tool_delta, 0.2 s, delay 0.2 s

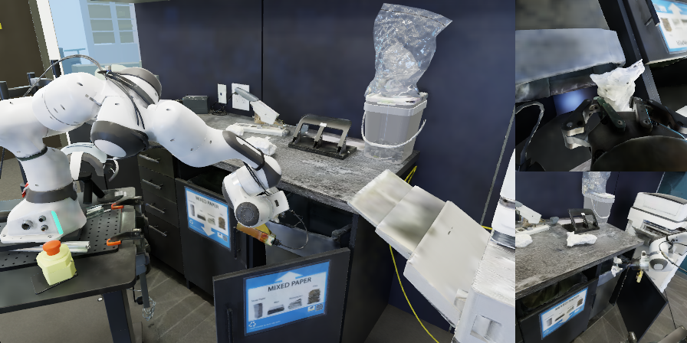R 61 610 1131, 26 39 88, -88 -27 38, 51. Camera 493, 0 39 92, 100 0 0

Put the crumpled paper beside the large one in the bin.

R479464556507483509461
